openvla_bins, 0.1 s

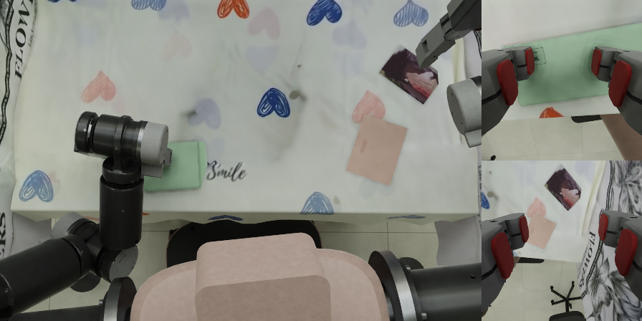R 392 -196 960, 2 20 98, 99 -12 1, 106. L -217 -9 1176, 0 8 100, 99 13 -2, 90. Camera 1173, 0 -19 -98

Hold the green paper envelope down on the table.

128 128 128 128 128 128 255 129 129 128 128 129 130 215
